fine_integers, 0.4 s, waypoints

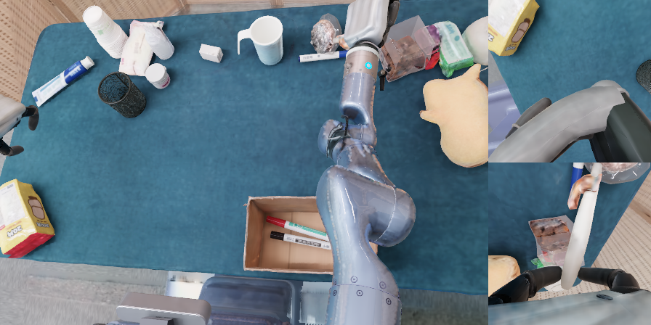R 667 -297 155, 33 -35 -88, 93 27 25, 17, tips -11 101 111, -31 118 141, -34 76 91, -46 75 79, -60 76 58. L 363 405 239, -9 3 -100, 97 -24 -10, 38, tips 3 93 118, 20 133 139, 25 79 87, 42 76 78, 55 79 64. Camera 161 -191 859, 27 21 -94, 11 -98 -18
66690,-29725,15498,16427,20677,-938,1729,-1062,10074,11061,-3092,11807,14089,-3368,7600,9069,-4563,7457,7938,-6033,7606,5827,36298,40533,23912,-24099,-18827,854,3824,265,9311,11806,1998,13279,13946,2511,7938,8712,4164,7625,7794,5529,7860,6391

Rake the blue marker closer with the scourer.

62190,-30206,15882,16338,20613,-1165,0,-1080,10047,11114,-3092,11807,14090,-3368,7600,9068,-4563,7457,7938,-6036,7605,5832,36328,40501,23902,-24102,-18831,841,4381,250,9357,11739,2002,13195,13938,2511,7938,8711,4164,7625,7793,5529,7860,6391
